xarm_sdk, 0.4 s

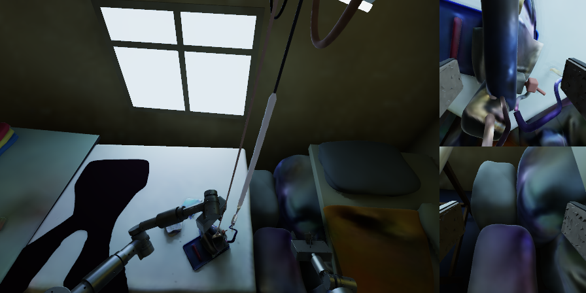R 373 -451 114, 80 -3 -61, -1 -100 3, 78. L 389 -12 168, 2 -2 -100, 76 -65 3, 78. Camera -43 -32 1205, 67 0 -74, 2 -100 2
right.set_servo_cartesian([372.8, -450.5, 113.7, 177.6, -52.7, 1.1])
right.set_gripper_position(850)
left.set_servo_cartesian([389.0, -11.8, 168.3, 178.2, -0.1, 49.3])
left.set_gripper_position(849)

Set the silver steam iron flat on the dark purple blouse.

right.set_servo_cartesian([372.9, -450.4, 114.0, 177.5, -52.7, 1.2])
left.set_servo_cartesian([374.4, -12.3, 100.6, 177.1, -0.2, 48.9])
